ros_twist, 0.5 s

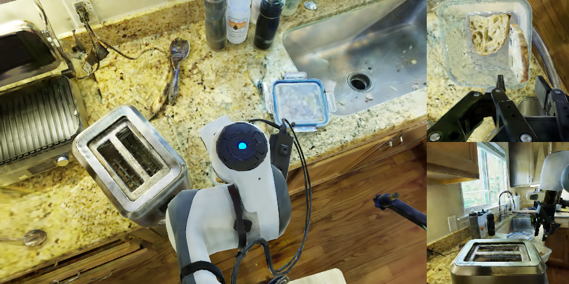R 415 -96 167, 18 -7 -98, -86 47 -20, 40. Camera 216 6 883, 37 -10 -92, -26 -97 0

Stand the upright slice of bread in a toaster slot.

twist: {linear: {x: -0.008, y: 0.018, z: -0.014}, angular: {x: -0.06, y: -0.04, z: 0.00}}
gripper: {position: 0.040}
